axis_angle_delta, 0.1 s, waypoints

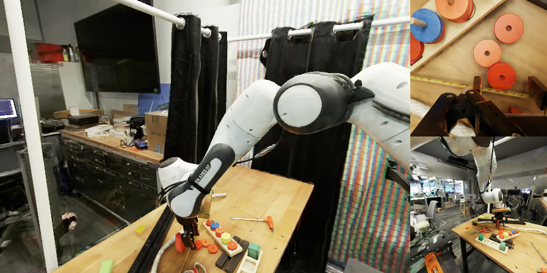R 629 72 33, -10 -24 -97, -64 76 -12, 55. Camera 136 468 606, 71 -65 -25, -68 -74 -1

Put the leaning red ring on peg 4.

position: 0.0 -0.3 -1.1; rotation: -0.01 -0.39 -0.92 1.8; gripper: 5.5
